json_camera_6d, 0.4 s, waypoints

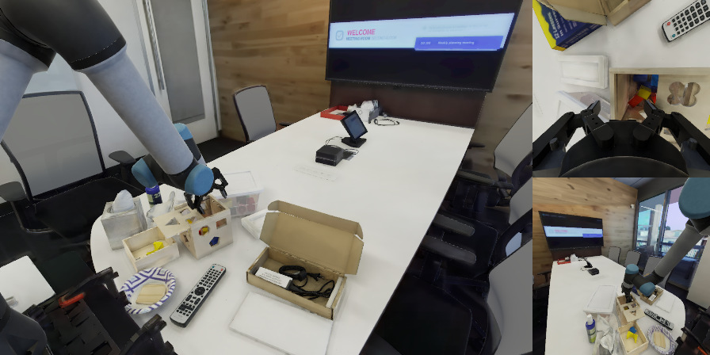R -182 91 948, 26 76 60, -74 55 -38, 85. Camera 650, -2 -89 -46
{"arm": {"position": [-0.182, 0.091, 0.948], "rotation": [0.620, 0.348, -0.703, -0.741, 0.555, -0.379], "gripper": 0.085}}

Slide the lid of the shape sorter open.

{"arm": {"position": [-0.202, 0.096, 0.933], "rotation": [0.620, 0.349, -0.703, -0.740, 0.559, -0.375], "gripper": 0.085}}
